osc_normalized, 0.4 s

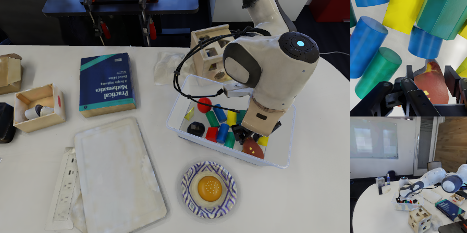R 661 435 20, 13 3 -99, -18 98 1, 43. Camera 868 215 598, -45 -2 -89, 0 100 -2

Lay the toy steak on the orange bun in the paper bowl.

[-0.048, -0.007, 0.150, 0.000, 0.000, 0.000, 0.92]
